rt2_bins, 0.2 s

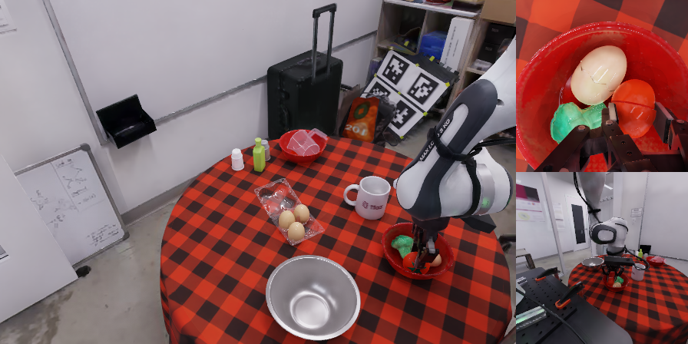R 434 -105 49, -7 8 -99, -58 81 11, 39. Camera 302 505 750, 58 -51 -63, -69 -72 -4

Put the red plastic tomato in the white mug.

0 126 129 137 128 128 128 255
